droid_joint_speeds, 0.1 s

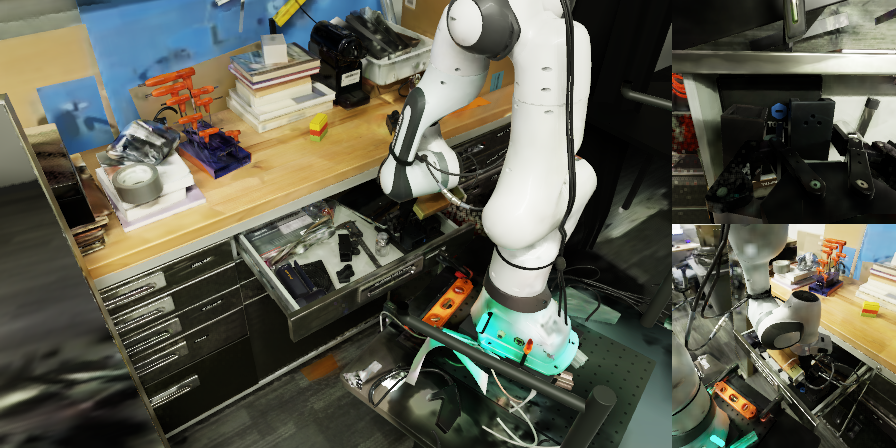R joints -6 11 -7 -164 14 176 -14, 331 -97 251, 0 0 -100, 23 97 0, 57. Camera -219 756 1162, 52 -54 -66, -73 -69 0

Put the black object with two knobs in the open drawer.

[0.27, -0.23, -0.30, -0.08, -0.17, -0.16, 0.15, 0.31]
